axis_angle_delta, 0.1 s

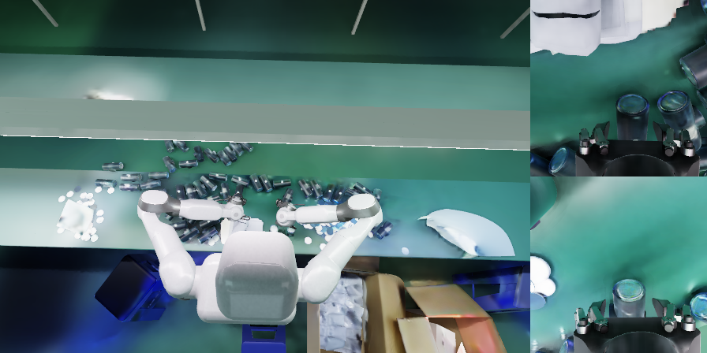R 428 -171 38, 48 -8 -87, 40 91 14, 69. L 448 121 49, 48 5 -87, 15 98 14, 65. Camera 39 -47 1330, 40 0 -92, 3 -100 1

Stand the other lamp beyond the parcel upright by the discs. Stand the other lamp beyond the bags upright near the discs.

right position: 0.4 -0.2 -1.2; rotation: 0.13 0.45 -0.88 0.3; gripper: 6.6
left position: 0.5 0.2 -1.2; rotation: 0.59 0.25 0.77 0.5; gripper: 6.1
